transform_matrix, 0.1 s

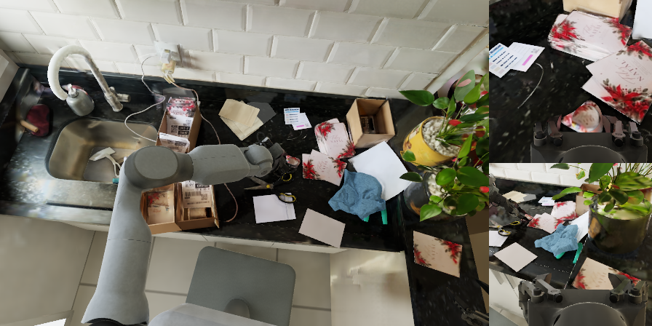R 283 -577 400, 70 39 -60, 46 -89 -3, 89. L 642 -89 184, 48 -44 -76, -68 -73 -1, 64. Camera 173 0 1198, 38 9 -92, 22 -97 0
right matrix: 0.544 0.464 0.699 0.283 0.256 -0.885 0.389 -0.577 0.799 -0.033 -0.600 0.400; gripper: 0.089
left matrix: 0.550 -0.685 0.479 0.642 -0.521 -0.729 -0.444 -0.089 0.653 -0.005 -0.757 0.184; gripper: 0.064

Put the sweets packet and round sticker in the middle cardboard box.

left matrix: 0.549 -0.692 0.470 0.639 -0.525 -0.722 -0.450 -0.090 0.651 0.000 -0.759 0.184; gripper: 0.047
